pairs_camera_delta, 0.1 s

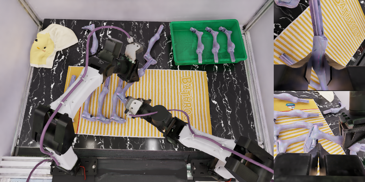R -32 29 794, -78 -50 38, 49 -86 -12, 0. L -6 -64 840, 68 1 73, 62 52 -59, 27. Camera 911, 1 -31 -95

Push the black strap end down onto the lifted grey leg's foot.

R: position x=+7 y=-8 z=-6 rotation rx=+0.6 ry=-1.1 rz=-0.6 | L: position x=+1 y=-2 z=-1 rotation rx=+0.2 ry=+0.3 rz=-0.3 grip=-27
